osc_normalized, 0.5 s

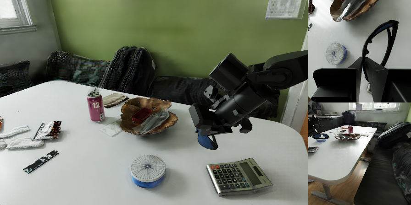R 462 194 123, 56 14 -82, -28 -89 -34, 4. Camera 206 588 437, 70 -57 -43, -64 -77 -2

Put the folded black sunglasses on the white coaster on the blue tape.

[0.213, 0.697, -0.051, 0.017, -0.005, 0.626, 1.00]
